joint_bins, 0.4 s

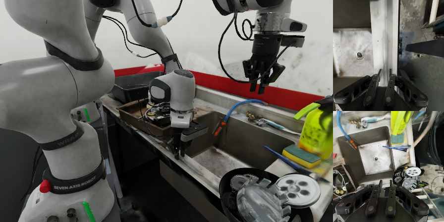R joints -51 8 56 -114 -7 118 3, 569 -259 321, 0 0 -100, 9 -100 0, 28. L joints -40 34 -8 -125 13 157 16, 357 -124 17, -1 0 -100, -96 -27 0, 29. Camera 65 -701 503, 34 85 -40, 93 -37 0

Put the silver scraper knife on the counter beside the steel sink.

128 128 128 128 128 128 128 80 136 96 118 121 118 103 136 84
